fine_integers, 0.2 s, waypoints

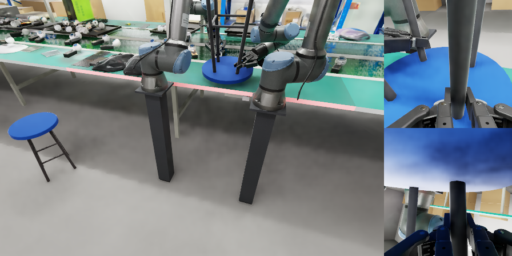R 177 -117 870, -59 70 -40, -69 -70 -19, 21. L 312 24 884, -79 -38 -48, -37 92 -11, 20. Camera -962 -248 1304, 75 26 -61, 32 -95 -2
17660,-11688,87025,-21222,7257,12632,2123,31178,2413,88374,3281,-20586,3511,1981

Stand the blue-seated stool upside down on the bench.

18259,-11431,86521,-20927,7321,12901,46,31430,2284,87461,3293,-20284,3403,0
